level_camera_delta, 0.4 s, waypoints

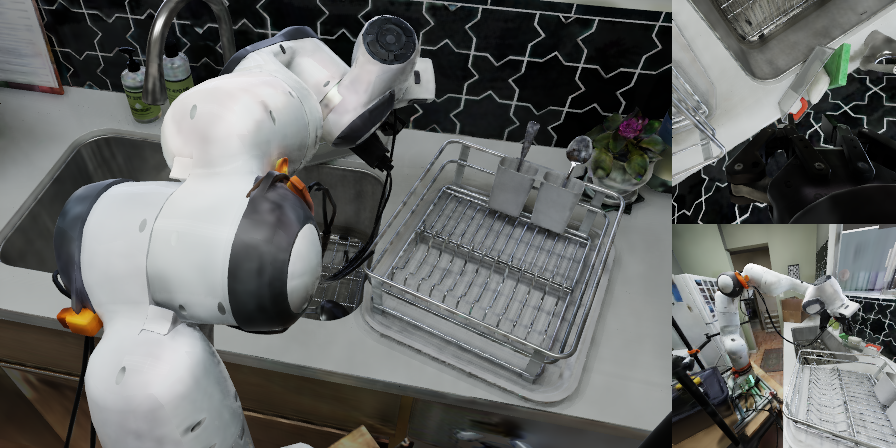R 56 655 870, -3 81 59, -74 -42 52, 42. Camera 848, 0 73 68, 100 0 0

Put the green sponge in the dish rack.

R401516551483523509499
